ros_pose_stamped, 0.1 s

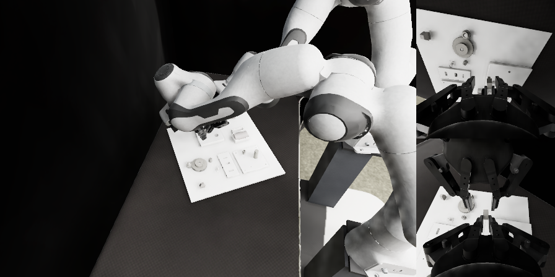R 606 -33 112, 42 41 -81, 69 -72 -1, 11. L 629 4 117, -25 -21 -94, 68 -73 -2, 44. Camera 407 676 890, 18 -63 -75, -96 -27 0
right_pose: {position: {x: 0.6056, y: -0.0327, z: 0.1122}, orientation: {x: -0.882, y: -0.355, z: -0.286, w: 0.120}}
right_gripper: {position: 0.0112}
left_pose: {position: {x: 0.6292, y: 0.0041, z: 0.1172}, orientation: {x: 0.917, y: 0.364, z: -0.158, w: 0.054}}
left_gripper: {position: 0.0443}

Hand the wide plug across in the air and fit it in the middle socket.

right_pose: {position: {x: 0.5900, y: -0.0359, z: 0.1147}, orientation: {x: -0.886, y: -0.354, z: -0.278, w: 0.114}}
right_gripper: {position: 0.0000}
left_pose: {position: {x: 0.6195, y: -0.0056, z: 0.1180}, orientation: {x: 0.913, y: 0.368, z: -0.164, w: 0.064}}
left_gripper: {position: 0.0442}
